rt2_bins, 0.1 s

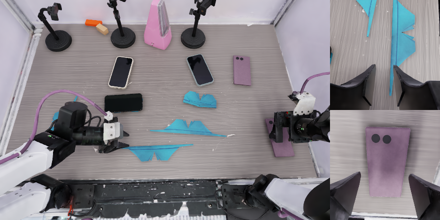R 201 -443 42, 41 4 -91, 8 -100 -1, 85. L 175 111 57, 10 -87 -48, -99 -11 0, 32. Camera 15 -13 709, 38 -1 -92, 0 -100 1

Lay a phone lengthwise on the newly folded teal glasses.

0 128 127 127 127 128 129 1 128 128 126 128 127 127 161
